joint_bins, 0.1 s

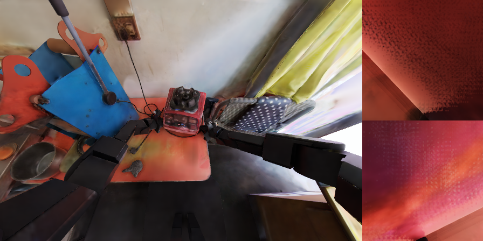R joints -32 29 86 -62 -47 1 -14, 540 -88 741, 58 67 -47, 76 -65 2, 0. L joints 23 -15 -23 42 0 -45 9, 585 118 741, 49 -73 -47, -81 -59 8, 0. Torso joints 21. Base. Camera 219 26 1381, 50 0 -86, 0 -100 0

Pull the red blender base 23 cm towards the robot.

129 129 128 123 128 124 128 0 126 125 129 128 128 130 124 0 128 128 128 128
